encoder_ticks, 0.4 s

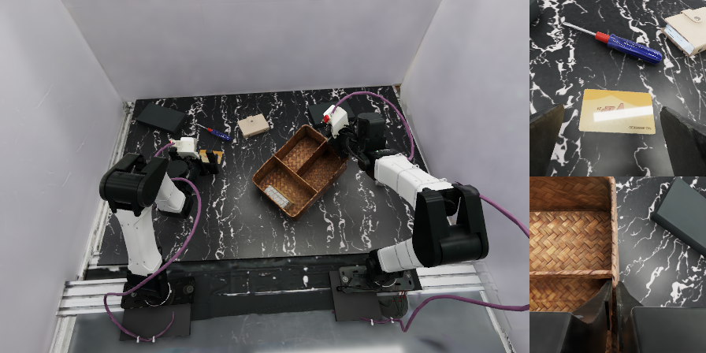R joints 6 81 45 4 -22 -32, 394 -222 146, 75 44 -50, 62 -73 29, 5. L joints -14 118 31 80 -2 -6, 439 200 52, 97 -20 -12, -19 -98 11, 90. Camera -153 11 868, 51 -2 -86, -6 -100 -1
2112,2967,2556,2095,1800,1689,5,1888,3390,2398,2964,2030,1983,90

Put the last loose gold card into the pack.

2112,2967,2556,2095,1800,1689,0,1875,3467,2427,2968,2001,1989,91
